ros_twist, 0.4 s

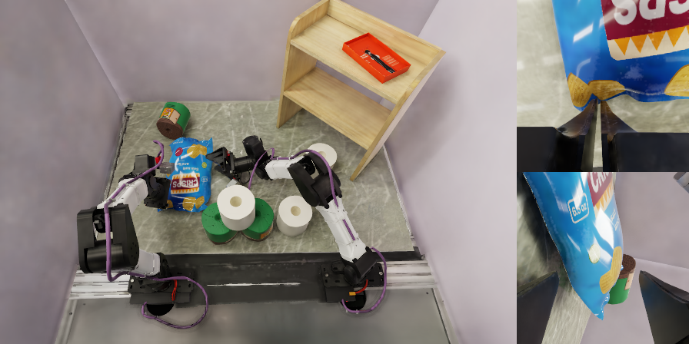R 410 159 67, -9 96 -26, -4 26 96, 85. L 254 332 37, 31 -4 -95, -15 -99 0, 6. Camera -164 27 976, 51 -4 -86, -3 -100 2

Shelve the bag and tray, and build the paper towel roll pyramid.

right_twist: {linear: {x: -0.001, y: 0.015, z: 0.000}, angular: {x: 0.00, y: 0.00, z: 0.00}}
right_gripper: {position: 0.086}
left_twist: {linear: {x: -0.001, y: -0.001, z: -0.002}, angular: {x: 0.00, y: -0.01, z: 0.00}}
left_gripper: {position: 0.005}
